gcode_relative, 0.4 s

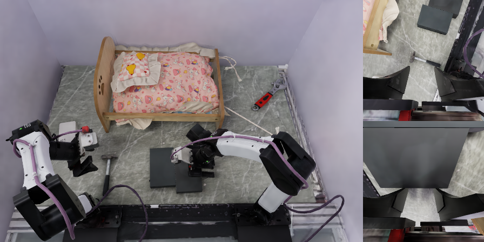R 186 -100 16, -2 26 -96, 100 5 0, 74. L 172 296 150, 24 -70 -67, -95 -32 0, 72. Camera -173 19 969, 52 -3 -86, -2 -100 3

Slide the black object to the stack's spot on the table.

T1 G91 G1 X4.5 Y-6.8 Z31.8 A-0.2 B0.3 C0.0 S73.3
T2 G91 G1 X0.0 Y0.0 Z0.0 A0.0 B0.0 C0.0 S73.4
